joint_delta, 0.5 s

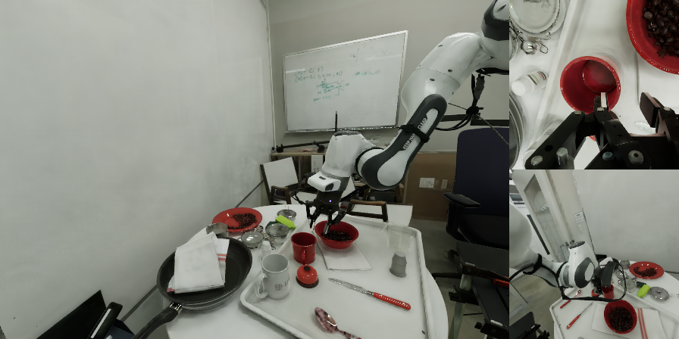R joints -54 39 40 -124 -53 160 -84, 586 -81 129, 23 6 -97, -90 -36 -23, 38. Camera 396 562 527, 55 -80 -25, -83 -55 -7

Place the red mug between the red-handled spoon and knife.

R480514520509527478469500
